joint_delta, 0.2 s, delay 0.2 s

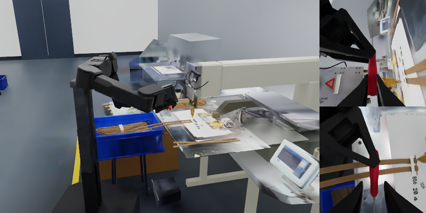R joints -75 18 85 -80 -60 43 48, 447 56 123, 1 52 -86, 95 26 18, 34. L joints 5 -27 -30 110 -68 -8 -6, 433 99 114, 87 -49 5, 8 4 -100, 13. Camera 559 -1705 776, -9 93 -34, 99 10 0

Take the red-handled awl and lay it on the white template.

R473527494475459506525501 L491505512506533489482487
